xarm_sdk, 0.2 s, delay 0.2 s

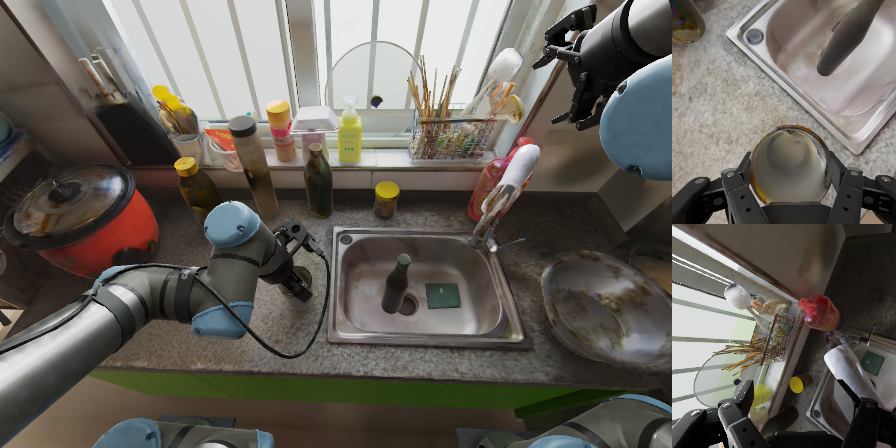R 494 -318 489, 62 0 -78, -74 -34 -58, 87. L 347 119 100, 18 -20 -96, -72 -69 0, 77. Camera 21 -3 747, 61 4 -79, 4 -100 -2
right.set_servo_cartesian([494.2, -318.2, 489.1, -143.3, -12.1, -74.0])
right.set_gripper_position(847)
left.set_servo_cartesian([346.5, 118.5, 100.4, 179.7, -15.6, -46.0])
left.set_gripper_position(750)

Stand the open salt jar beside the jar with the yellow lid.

right.set_servo_cartesian([494.2, -318.3, 489.1, -143.2, -12.1, -74.1])
right.set_gripper_position(848)
left.set_servo_cartesian([367.0, 34.8, 169.7, 179.8, -15.9, -33.9])
left.set_gripper_position(353)
